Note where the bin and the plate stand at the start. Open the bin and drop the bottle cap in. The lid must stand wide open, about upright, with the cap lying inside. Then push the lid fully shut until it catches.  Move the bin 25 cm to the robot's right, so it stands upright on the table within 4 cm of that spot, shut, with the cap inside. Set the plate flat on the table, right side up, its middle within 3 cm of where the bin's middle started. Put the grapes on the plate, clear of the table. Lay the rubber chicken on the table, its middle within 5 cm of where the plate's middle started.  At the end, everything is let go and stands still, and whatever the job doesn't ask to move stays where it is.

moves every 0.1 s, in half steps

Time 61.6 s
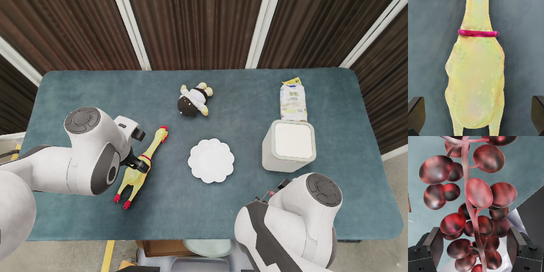C567 R543693257486598486571500430051e546545189 L439688304500600500591500458085e432546219

R500506498
R498506498
R496506500
R496504504
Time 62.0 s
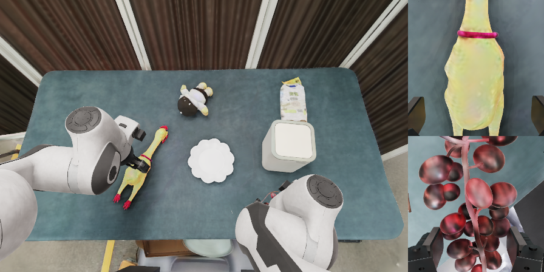C567 R543694256486598485571499429051e546545189 L439689304500600500591500457085e432546220

R494502508
R494502508
R494502508
R494502508
R494502508
R496502508
R496502506
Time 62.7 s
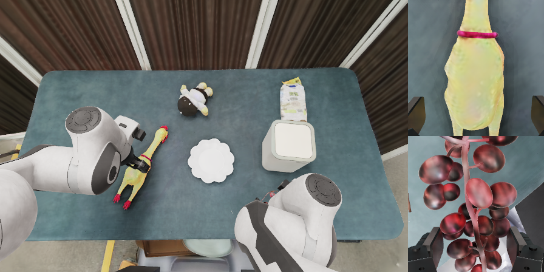C567 R542694257485598484571499430051e546545190 L439689304500600500591500457085e432546220

hold
hold
hold
hold
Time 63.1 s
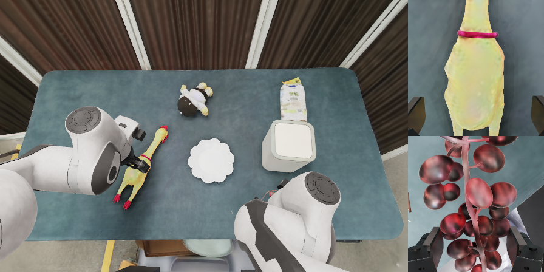C567 R542694257485598484571499430051e546545191 L439689304500600500591500458085e432546220

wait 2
R488500514
R475502529
R455504551
R439506565
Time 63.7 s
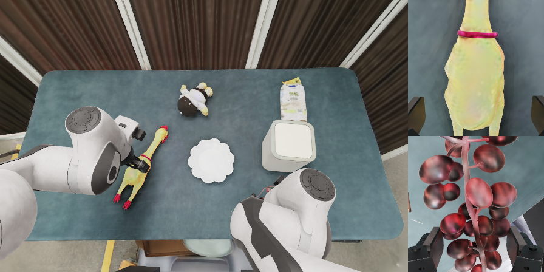C567 R540694261486598486572500431051e546545194 L439689304500600500591500458085e432546220

R437510567
R433514569
R431514571
R430514573
